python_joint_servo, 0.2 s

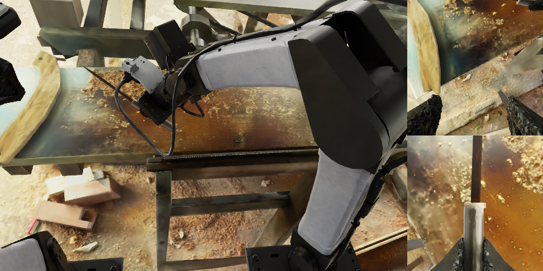R joints 36 104 64 -16 -14 -14, 337 73 81, 30 51 -80, 82 -57 -5, 15. L joints 21 68 81 -82 18 47, 233 258 270, 43 -16 -89, -48 -87 -8, 56. Camera -86 5 585, 57 -9 -82, -8 -100 5
right.servo_j([0.627, 1.810, 1.125, -0.285, -0.242, -0.249])
right.gripper.move(0.015)
left.servo_j([0.372, 1.180, 1.414, -1.424, 0.316, 0.828])
left.gripper.move(0.056)

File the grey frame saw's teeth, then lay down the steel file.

right.servo_j([0.679, 1.942, 1.232, -0.188, -0.230, -0.256])
right.gripper.move(0.000)
left.servo_j([0.374, 1.158, 1.419, -1.531, 0.362, 0.834])
left.gripper.move(0.057)
